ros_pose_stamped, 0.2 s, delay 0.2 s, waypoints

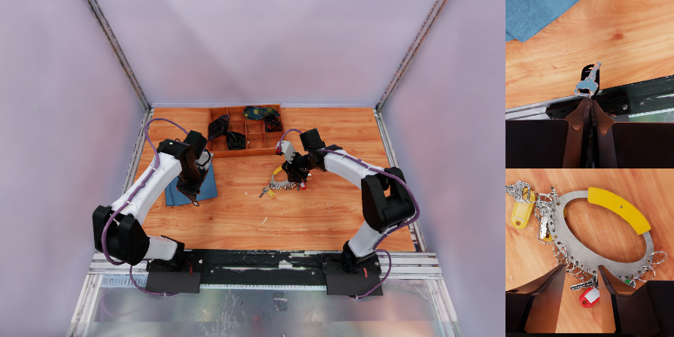R 321 -113 63, 22 55 -81, 92 -40 -3, 33. L 187 237 149, 6 -2 -100, -30 -95 0, 2. Camera -167 19 944, 51 2 -86, 1 -100 -1
right_pose: {position: {x: 0.3212, y: -0.1134, z: 0.0634}, orientation: {x: -0.798, y: -0.516, z: -0.252, w: 0.181}}
right_gripper: {position: 0.0334}
left_pose: {position: {x: 0.1873, y: 0.2373, z: 0.1488}, orientation: {x: 0.988, y: -0.152, z: 0.032, w: 0.005}}
left_gripper: {position: 0.0018}

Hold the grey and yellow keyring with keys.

right_pose: {position: {x: 0.3455, y: -0.1044, z: 0.0656}, orientation: {x: -0.673, y: -0.655, z: -0.229, w: 0.256}}
right_gripper: {position: 0.0336}
left_pose: {position: {x: 0.1865, y: 0.2376, z: 0.1493}, orientation: {x: 0.987, y: -0.154, z: 0.035, w: 0.007}}
left_gripper: {position: 0.0000}
